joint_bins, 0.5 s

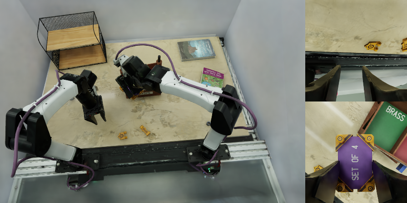R joints 52 95 85 -36 8 9, 279 33 202, 50 46 -73, 65 -76 -2, 60. L joints -18 85 60 -67 10 -32, 176 194 106, -11 -16 -98, 25 -96 12, 40. Camera -166 -35 902, 47 -3 -88, -8 -100 -1

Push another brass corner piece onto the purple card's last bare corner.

108 170 191 96 139 147 54 124 96 107 153 110 149 115
